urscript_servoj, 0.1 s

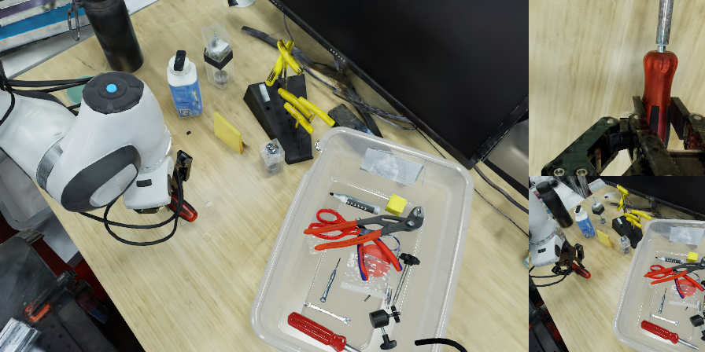R joints 25 9 -12 -151 10 162 86, 431 82 52, 2 1 -100, 100 10 2, 30. Camera 309 -282 813, 33 32 -89, 69 -72 0
servoj([0.4295, 0.1581, -0.2156, -2.6293, 0.1670, 2.8302, 1.5019])
rq_move(168)

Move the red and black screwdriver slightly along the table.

servoj([0.4179, 0.2447, -0.2137, -2.5408, 0.1690, 2.8041, 1.4949])
rq_move(255)
